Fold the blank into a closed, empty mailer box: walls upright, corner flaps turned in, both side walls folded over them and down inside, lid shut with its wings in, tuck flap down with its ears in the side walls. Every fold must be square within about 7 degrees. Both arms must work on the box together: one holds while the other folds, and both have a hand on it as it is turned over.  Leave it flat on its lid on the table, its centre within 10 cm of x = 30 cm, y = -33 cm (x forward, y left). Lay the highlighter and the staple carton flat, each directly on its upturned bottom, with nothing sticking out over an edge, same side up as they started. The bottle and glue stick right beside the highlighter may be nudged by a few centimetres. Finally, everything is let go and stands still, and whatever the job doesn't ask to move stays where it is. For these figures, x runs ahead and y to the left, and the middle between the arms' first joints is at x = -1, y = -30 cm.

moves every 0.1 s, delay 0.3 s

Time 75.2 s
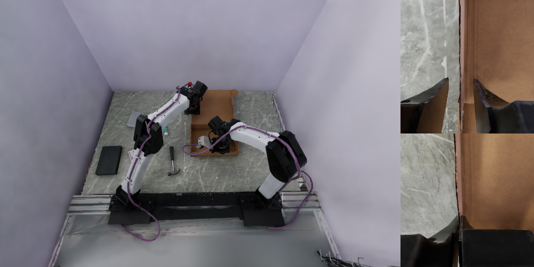C559 R534704344483599500497500600002 L492690401492584554600506505034

R500503499 L506491508505501497500
R500503499 L505492507504501497500
R500503499 L503493505503501498500
R500504498 L502494503
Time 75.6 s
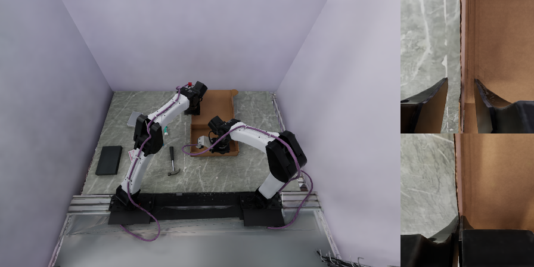C559 R534704344483599500497500600002 L493690401493584554600505505035

R500504498 L501495501
R500504499 L501495499
R500504499 L500496499
R500504499 L500496498
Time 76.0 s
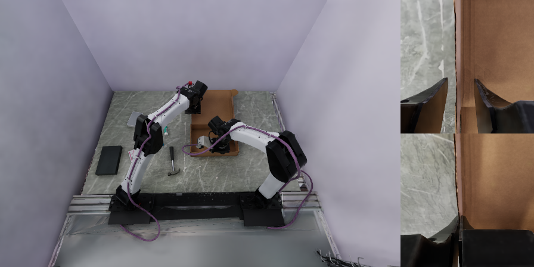C559 R534704344483599500497500600002 L494689403494583556600504505035

R500504499 L500498499
R500504499
R500504499 L500502499
R500503499 L500502499
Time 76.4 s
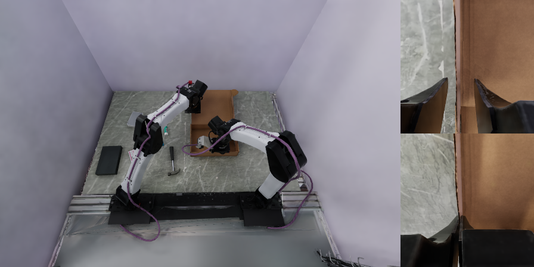C559 R534704344483599500497500600002 L494688403495582557600503504035

R500503499 L499502499
R500504499 L499502499
R500504499 L499502499
R500503499 L500502499
R500504499 L500502499
R500503499 L499502499
R500504499 L499502499
R500504499 L499502499
R500504498 L499502499
R500504499 L499502499
R500504499 L499502499
R500504499
R500504499
R500503499
R500503499 L500486497503500501485
R500504499 L500470495507500501485
R499503499 L499455494511500501489
R500504499 L499441494515499500500
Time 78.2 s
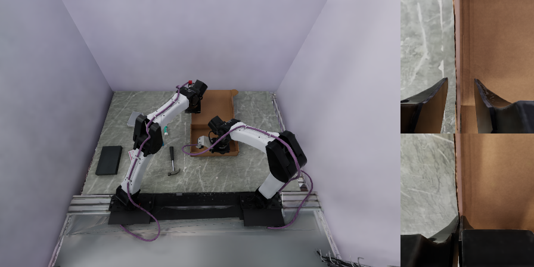C559 R534704344483599500497500600002 L494688403495582557600503504033

R500504499 L486445496513499494500
R500503499 L472458500509499488500
R500503499 L459480505502500480500
R500504499 L454492515498500471500
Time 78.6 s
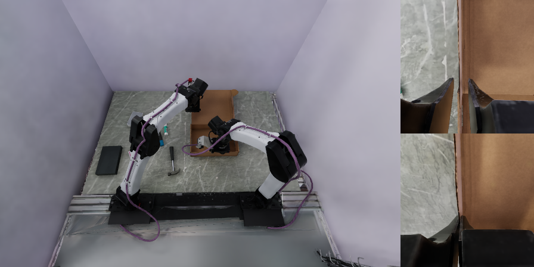C559 R534704344483599500497500600002 L494678399496579561600503503020

R500504499 L469505528496502464500
R500503499 L490513534495505460500
R500503499 L512517538495507457500
R500504499 L521522538493508456500
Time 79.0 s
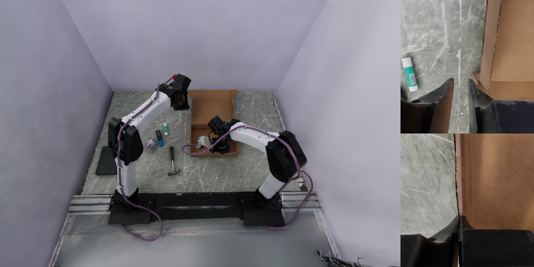C559 R534704344483599500497500600002 L479673397506580560599488506020

R500504499 L523532537490508455500
R500503499 L518535538488508455500
R500503499 L516527539490507455500
R500503499 L515516541493506454500
